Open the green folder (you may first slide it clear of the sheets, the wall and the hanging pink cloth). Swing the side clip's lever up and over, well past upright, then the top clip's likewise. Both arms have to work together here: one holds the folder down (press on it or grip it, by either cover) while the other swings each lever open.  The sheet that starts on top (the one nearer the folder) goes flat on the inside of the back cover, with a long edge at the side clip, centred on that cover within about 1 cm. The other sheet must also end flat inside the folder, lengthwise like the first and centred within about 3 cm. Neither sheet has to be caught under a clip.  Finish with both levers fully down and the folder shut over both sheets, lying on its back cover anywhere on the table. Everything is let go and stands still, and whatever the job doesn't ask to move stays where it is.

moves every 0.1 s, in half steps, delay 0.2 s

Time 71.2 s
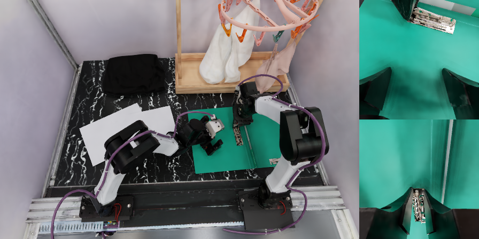C561 R563723364491595529600509502019 L539720348582544536540501408091

R539492478491502478500 L485526495494494511500
R539492478491502478500 L485526495494494511500
R538492483494502479500 L485526495494494511500
R538492483494502479500 L485526495494494511500
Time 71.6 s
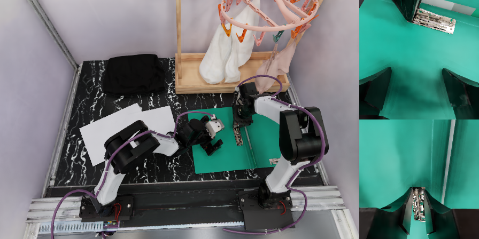C561 R563723363491596527600508503019 L539720348582544536540501408091

R537492484494502479500 L485526495494494511500
R535492484495502481500 L485526495494494511500
R534492487495502483500 L485526495494494511500
R528494489496502484500 L485526495494494511500
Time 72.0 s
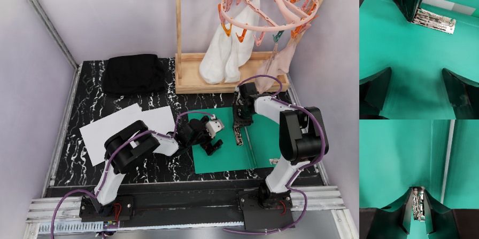C561 R563723363492596527600507503019 L539720348583544536540500408091

R520496492498502488500 L485526495494492511500
R514500497498502494500 L483526496493492509500
R505500509 L483526496493492509500
R504500511 L483526496493492509500
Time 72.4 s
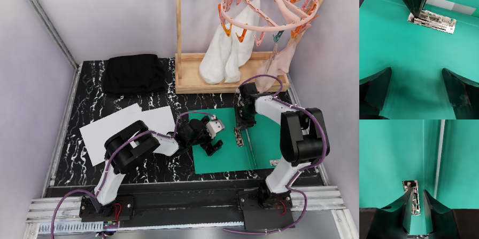C561 R567722360499597523600501504019 L539720348583544535539500408091

R502500510 L483526496493492509500
R502500510 L484526498493492509500
R502500510 L484526498493492509500
R502500510 L484526498493492509500
R502500510 L484526498493492509500
R501500508 L483526496493492509500
R501500508 L483526496493492509500
R501500508 L484526498493492509500
R498500511491498499500 L484526498493492509500
R494502513480496497500 L484526498493492509500
R491502516467494498500 L484526498493492509500
R489504511461492498500 L484526498493492509500
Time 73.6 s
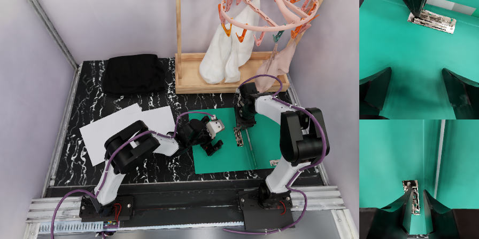C561 R567722360499598521600500504019 L539720348583544535539500408091

R489508487464494501500 L483526496493492509500
R491510465471496503500 L483526496493492509500
R491510454476498505500 L483526496493492509500
R489506461483498505500 L483526496493492509500
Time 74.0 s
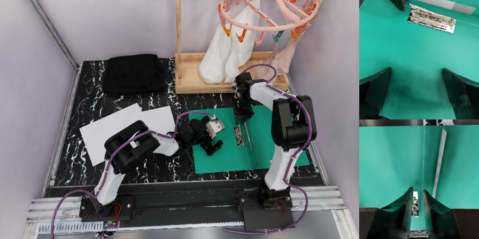C561 R566722367502599511600497506019 L539720348583544535539500408091

R489506466485498506500 L483526496493492509500
R489506466485498506500 L483526496493492509500
R490506468485500506500 L483526496493492509500
R492506469485500506500 L483526496493492509500
R492506469487500505500 L483526496493492509500
R493506471487500505500 L483526496493492509500
R494506472487500505500 L484526498493492509500
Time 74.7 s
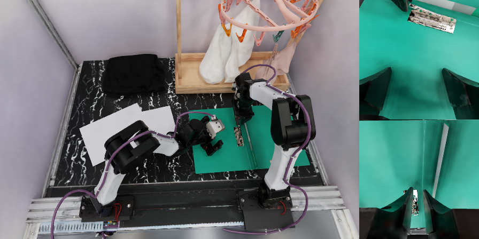C561 R567722366503600509600497506019 L539720348583544535539500408091

R492506475489500504500 L482526498495492508500
R493506477491500504500 L482526498493492509500
R492506480491498504500 L481526501493492509500
R492506484493498503500 L479526502493490509500
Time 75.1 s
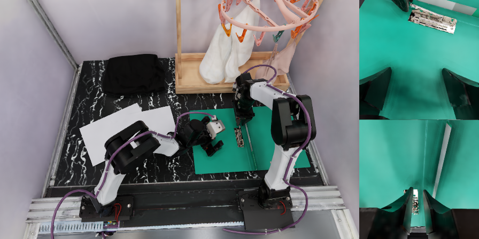C561 R567722365502600507600497506018 L539720347583544534538500408091

R492506484493500503500 L479526502493490509500
R491506488 L480526504493490509500
R497504503 L480526504493490509500
R505498541520502496500 L480526504494490511500
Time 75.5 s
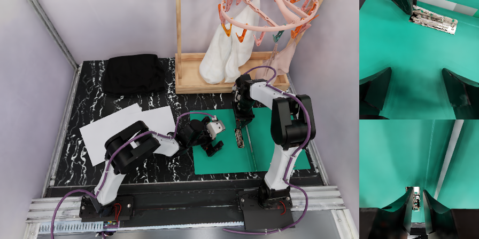C561 R566722359500600498600501507018 L540720347583544534538500407091

R504496550525502497500 L480526504493490509500
R504496548524502495500 L480526504493490509500
R505496545522502496500 L480526504493490509500
R500500500500500500500 L480526504493490509500
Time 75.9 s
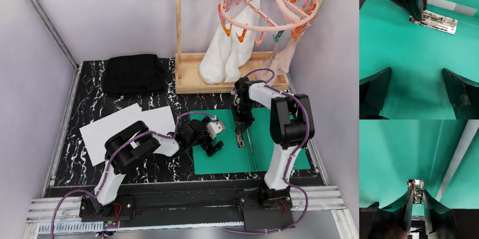C561 R565723356499600493600502507018 L540720347583544534538500407091

R500500500 L480526504493490509500
L480526504493490509500
L480526504493490509500
L480526504493490509500
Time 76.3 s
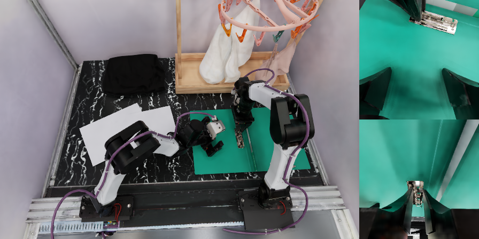C561 R565723357499600494600501507018 L540720347583544534538500407091

L480526504493490509500
L480526504493490509500
L480526504493490509500
L480526504493490509500
R501488502 L480526504493490509500
R501476502 L480526504493490509500
R500462506 L480526504493490509500
R500450517 L480526504493490509500
R500454528511500500500 L480526504493490509500
R503464531514500499500 L480526504493490509500
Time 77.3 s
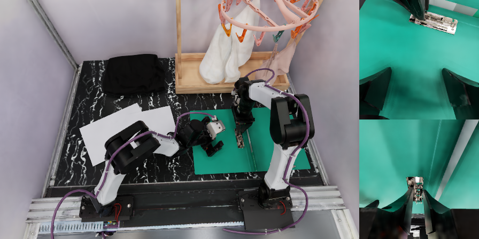C561 R566721356500600491600501506018 L540720347583544534538500407091

R506476526516500498500 L480526504493490509500
R505476530519500499500 L480526504493490509500
R507476534523500498500 L480526504493490509500
R507476536523500498500 L480526504493490509500
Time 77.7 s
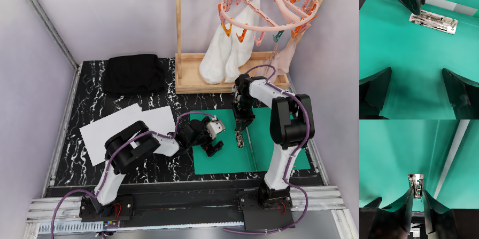C561 R565719357499600492600501507018 L540720347583544534538500407091

R508480531521500498500 L480526504493490509500
R508484525516500498500 L480526504493490509500
R507486519513500499500 L480526504493490509500
R507488517512500498500 L480526504493490509500
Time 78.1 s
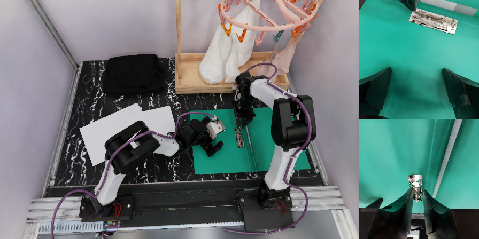C561 R565717360500600498600500507018 L540720347583544534538500407091

R506488515510500498500 L480526504493490509500
R506488515510500498500 L480526504493490509500
R507488512510500498500 L480526504493490509500
R505492509506500500500 L480526504493490509500
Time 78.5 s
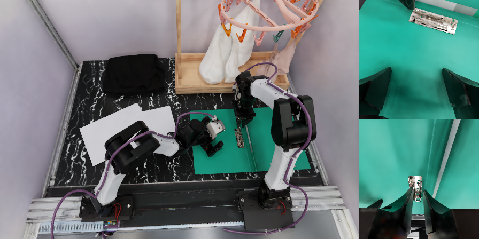C561 R566717360500600499600500507018 L540720347583544534538500407091

R503498503 L480526504493490509500
L480526504493490509500
R501506497 L480526504493490509500
R501506497 L480526504493490509500
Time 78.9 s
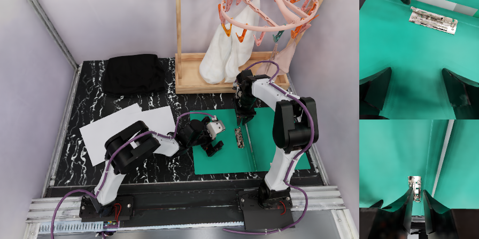C561 R566715362500600504600500507018 L540720347583544534538500407091

R501504497 L480526504493490509500
R501504497 L480526504493490509500
R501504497 L480526504493490509500
R501504497 L480526504493490509500
R501504497 L480526504493490509500
R501504497 L480526504493490509500
R502514493 L480526504493490509500
R503522490 L480526504493490509500
R502528489 L480526504493490509500
R500526496 L480526504493490509500
R499524503 L480526504493490509500
R498522507 L480526504493490509500
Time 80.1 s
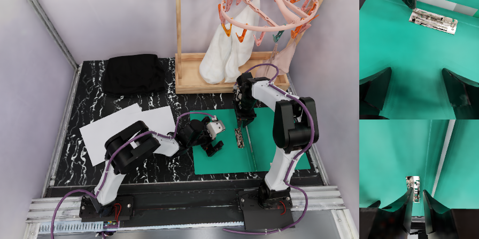C561 R567718360501600502600499507018 L540720347583544534538500407091

R498522505 L480526504493490509500
R498520505 L480526504493490509500
R499520503 L480526504493490509500
R499516503 L480526504493490509500
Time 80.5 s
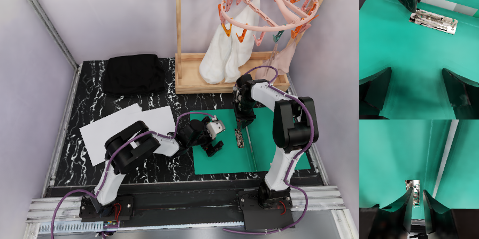C561 R567720360500600503600499507018 L540720347583544534538500407091

R499512503 L480526504493490509500
R499510503 L480526504493490509500
R499508503 L480526504493490509500
R499508503 L480526504493490509500
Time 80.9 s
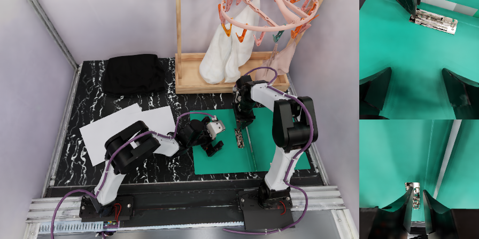C561 R567721360500600503600499507018 L540720347583544534538500407091

R498508501 L480526504493490509500
R498508501 L480526504493490509500
R498504501 L480526504493490509500
L480526504493490509500
L480526504493490509500
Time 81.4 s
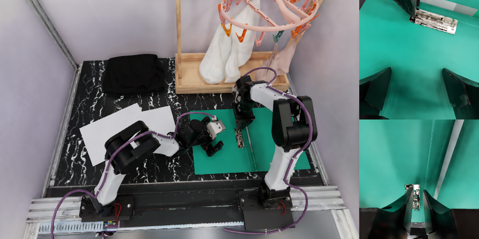C561 R567722360500600503600499507018 L540720347583544534538500407091

L480526504493490509500
L480526504493490509500
L480526504493490509500
R497502499 L480526504493490509500
R497504499 L480526504493490509500
R497504499 L480526504493490509500
R498504501 L480526504493490509500
R498502501500502500482 L480526504493490509500
R498502501500502500482 L480526504493490509500
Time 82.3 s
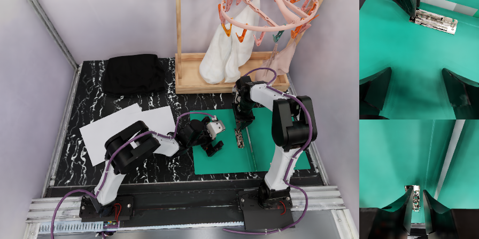C561 R567723360500600503600499507018 L540720347583544534538500407091

R498500501500502500489 L480526504493490509500
R503500501501500497494 L480526504493490509500
R503500501501500497494 L480526504493490509500
R503500501501500497494 L480526504493490509500
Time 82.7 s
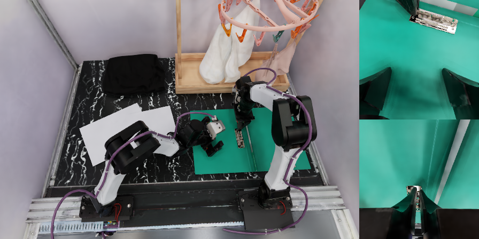C561 R566723360500600503600500507006 L540720347583544534538500407091

L480526504493490509500
L480526504493490509500
L480526504493490509500
L480526504493490509500
L480526504493490509500
L480526504493490509500
L480526504493490509500
L480526504493490509500
L480526504493490509500
L480526504493490509500
L480526504493490509500
L480526504493490509500
L480526504493490509500
R503494501508500499494 L480526504493490509500
R503486501515500501494 L480526504493490509500
R502476499524500501494 L480526504493490509500
R503466497529500504494 L480526504493490509500
R503460492531500503494 L480526504493490509500
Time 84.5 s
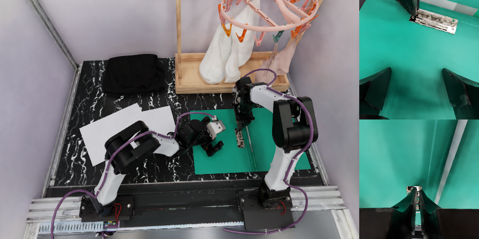C561 R566723360500600507600499506006 L540720347583544534538500407091

R504456488529500502494 L480526504493490509500
R503462490520500501494 L480526504493490509500
R502468493509498501494 L480526504493490509500
R502474493 L478526504494490511500
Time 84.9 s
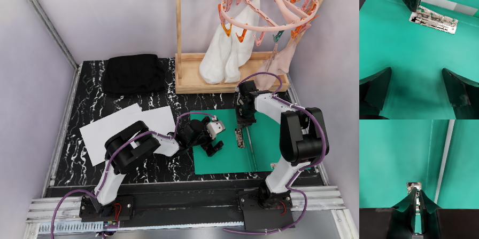C561 R566720360499597523600499506006 L540720347583543534538500407091

R502476493 L478526504494488511500
R502476493 L478526504494488511500
R502476493 L478526504494488511500
R502476493 L478526504494488511500
R500478496 L478526504494488511500
R499482496 L478528504494488511500
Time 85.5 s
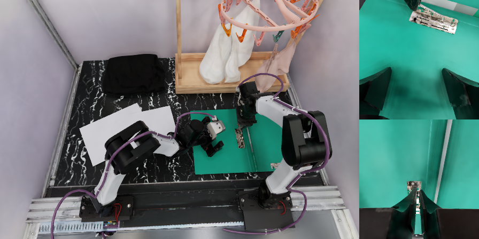C561 R566719360500597525600499505006 L540720347584543534537500407091

R499488498 L476528505494488511500
R498494501 L476528505494488511500
R497496503 L476528505494488511500
R495498504 L476528505494488511500
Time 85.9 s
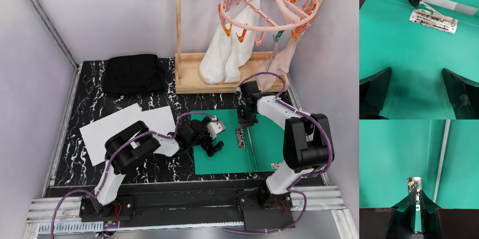C561 R567716359500597526600499505006 L540720346584543534537500407091

R495500504 L476528505494488511500
R496502506 L476528505494488511500
R496502506 L476528505494488511500
R496502506 L476528505494488511500
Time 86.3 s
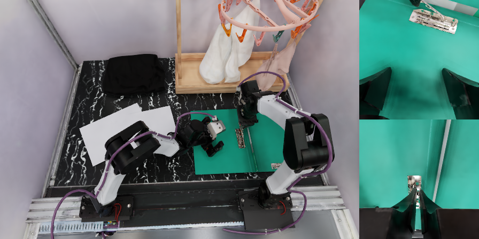C561 R567716358500597524600499507006 L540720346584543534537500407091

R496502506 L476528505494488511500
R497502503 L475528508494488511500
R497502503 L476528505494488511500
R497502503501500502514 L476528505494488511500
R497502503501500502512 L476528505494488511500
R497502503501502502511 L477528507494488511500
R496504506503504503500 L477526507495490510500
R496506506501506504500 L479526506495490508500
R495506504503506503500 L478526504495490510500
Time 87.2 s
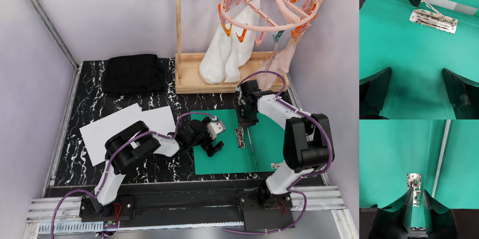C561 R567715358500597524600498509018 L540720346583543534537500407091

R497508503487506501500 L479526506493490509500
R498512501474506499500 L479526506493490509500
R499514496459504499500 L478526504493490509500
R500520483447504497500 L478526504495490510500
R504520466441504497500 L478526504495490510500
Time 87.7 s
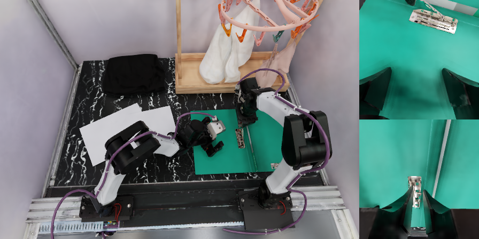C561 R566715361500598521600498508018 L540720346583543534537500407091

R506516459438502496500 L477526507495490510500
R507510457452502497500 L477526507493488509500
R507506457464502497500 L476526505493490509500
R507502457476502499500 L478526504493490509500
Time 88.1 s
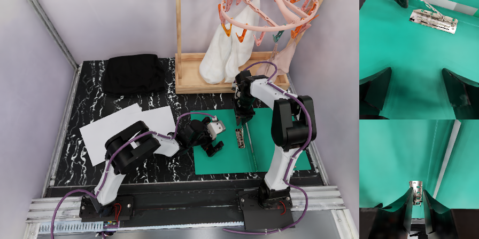C561 R566718363501600501600499508018 L540720346583543534537500407091

R504500466482502498500 L478526504495490510500
R503502475487502499500 L478526504495490510500
R503502480489502500500 L477526507495490510500
R502504484489502500500 L477526507493490509500
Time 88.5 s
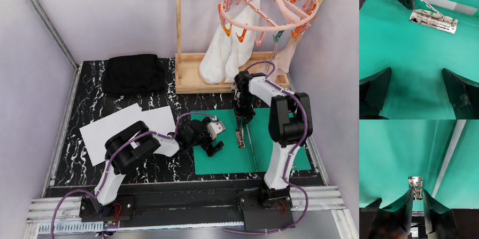C561 R566718360502600493600499508018 L540720346583543534537500407091

R502504489494502500500 L478526504493490509500
R502504493 L478526504493490509500
L478526504494490511500
L479526506495490510500
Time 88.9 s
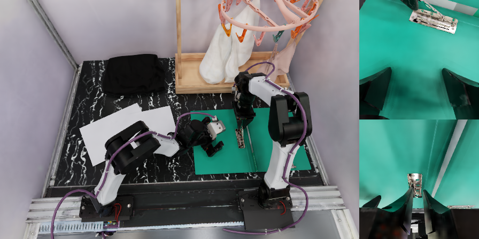C561 R567718358502599489600499507018 L540720346583543534537500407091

L478526504495490510500
L479526506493490509500
R499500498500500500495 L479526506493488509500
R499500498500500500495 L478526504493490509500
R499500498500500500494 L477526507495490510500
R499502498500498500495 L476526505495490510500
R499500498500498500495 L478526504495490510500
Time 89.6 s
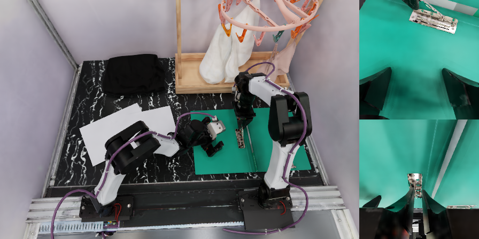C561 R566718358502599489600499507013 L540720346583543534537500407091

R501500497500498500495 L478526504493490509500
R499500498500498500495 L479526506493490509500
R499502498500498500495 L478526504493490509500
R499500498500498500495 L479526506495490510500
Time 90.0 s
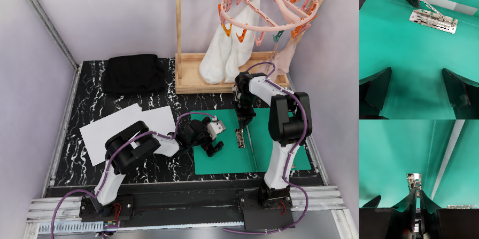C561 R567718358502599489600499506007 L540720346583543534537500407091

R501500497500500500495 L477526507495490510500
R502494493500500500507 L476526505493490509500
R502488489 L478526504493490509500
R502478482511500500500 L478526504493490509500
R501470476520500501500 L479526506495490510500
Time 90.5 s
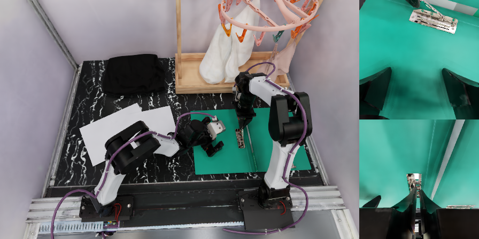C561 R567718358502599489600499506007 L540720346583543534537500407091

R503466469530500501500 L476526505495490510500
R503464464535498501500 L477526507495490510500
R504468460539498500500 L478526504493490509500
R502472456539498500500 L478526504493490509500
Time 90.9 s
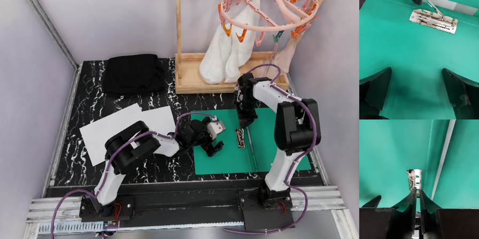C561 R567715357500600502600500505007 L540720346583543534537500407091

R503480458540498499500 L477526507493488509500
R503486458540500499500 L477526507495490510500
R503494458542500499500 L477526507495490510500
R503498458542502499500 L478526504495490510500
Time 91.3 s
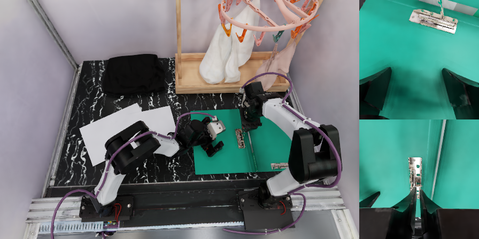C561 R567710351497596526600501507007 L540720346583543534537500407091

R504504455545502500500 L478526504493490509500
R504510455546502502500 L476526505493490509500
R506520455530502501500 L477526507493488509500
R505530453513504499500 L479526506495490510500
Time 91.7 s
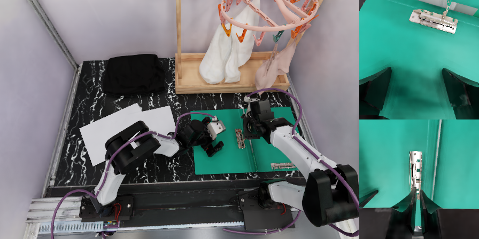C561 R567708345496586552600501507007 L540720346583543534537500407091

R505542453497504497500 L479526506495490510500
R506546455492504497500 L477526507495490510500
R505558453488504496500 L477526507493488509500
R506568450486502497500 L477526507493488509500
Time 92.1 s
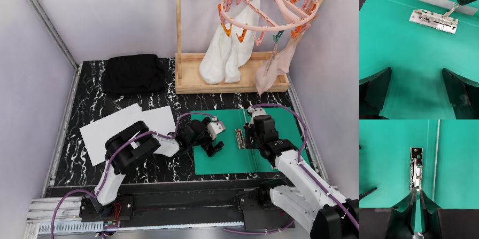C561 R568709341495576564600501507007 L540720346584543534537500407091

R508576450481502496500 L477526507493488509500
R508582450479502495500 L478526504495490508500
R504556466484502498500 L479526502493492509500
R503528486492502497500 L479526502495492508500
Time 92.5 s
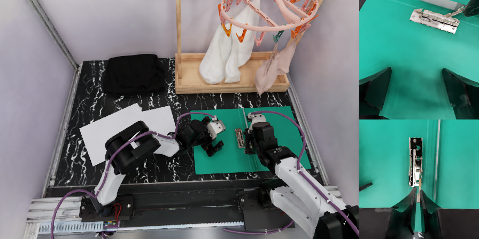C561 R568715336495577564600501507007 L540720347583544535539500408091

R502512495 L479526502495492508500
R503510497 L479526502495492508500
R503510497 L479526502495492508500
R503510497 L479526502495492508500
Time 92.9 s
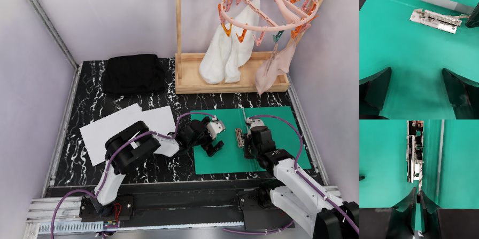C561 R568719333495580560600501507007 L540720347583544535539500408091

R503508497 L479526502495492508500
R503506497 L479526502495492508500
R502504499 L479526502495492508500
L479526502495492508500
L479526502495492508500
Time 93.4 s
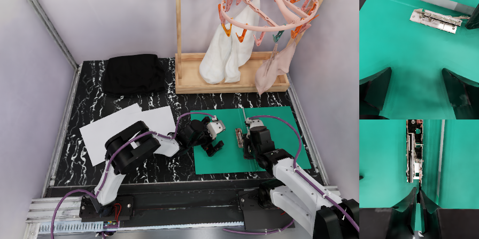C561 R568720333496580559600501506007 L540720347583544535539500408091

L479526502495492508500
L479526502495492508500
L479526502495492508500
R503498501502500499526 L479526502495492508500
R503498501502500499526 L479526502495492508500
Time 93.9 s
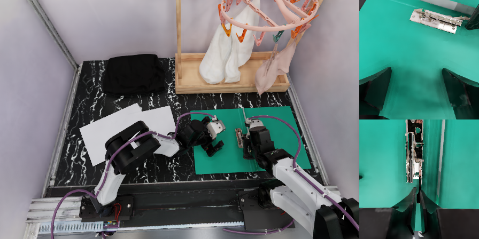C561 R568720333496581559600500506007 L540720347583544535539500408091

R501496502502500499521 L479526502495492508500
R497492510 L479526502495492508500
R496490512 L479526502495492508500
R494488513 L479526502495492508500
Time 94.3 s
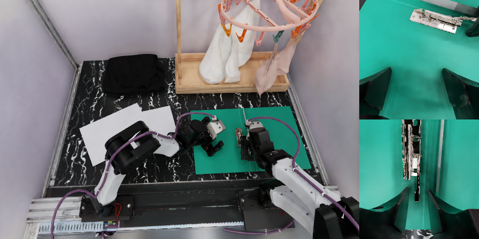C561 R569722331498582557600499506032 L540720347583544535539500408091

R494488513505498502500 L479526502495492508500
R494472513505498502500 L478512500495490508500
R494456513505498502500 L478496498495486508500
R501422508503506503500 L477472496493486509500
R510396503501514504500 L478446498495488508500
R535404486491536505496 L482402498496492506500
R558428467481556505500 L494358500
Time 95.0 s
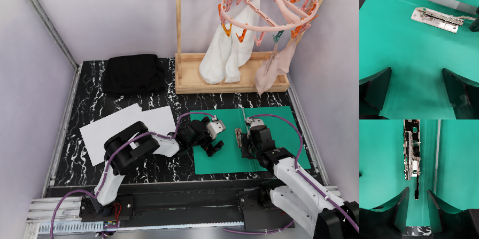C561 R569716333497581559600499506032 L538720347580547537541500409091

R587464447469580508492 L508324505503496492500
R595480435465594509495 L528292517509498479500
R601490435466602511492 L550282528519498467500
R598492438468602510495 L558288533523500459500
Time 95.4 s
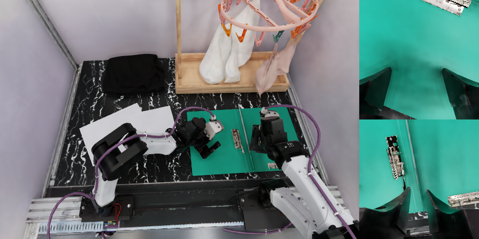C561 R576703332509582556598503481026 L529720342569565533544499410091

R597498445473596513500 L589314541527500453500
R593504453479592512500 L620336548527500449500
R592510460486586514500 L649342558531500443500
R590514467491580514500 L665354560532500440500
